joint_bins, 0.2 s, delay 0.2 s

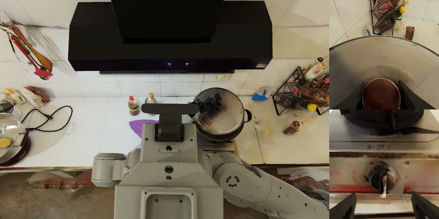R joints 46 -64 36 113 -36 32 -44, 184 -327 111, 89 1 -46, 1 -100 0, 69. L joints 15 -1 -48 -103 2 46 22, 459 -310 391, 35 -85 -40, -93 -38 0, 40. Camera -155 4 1459, 48 2 -88, 3 -100 -1

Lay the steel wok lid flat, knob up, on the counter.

128 128 128 128 128 128 128 198 120 133 135 116 128 132 122 0
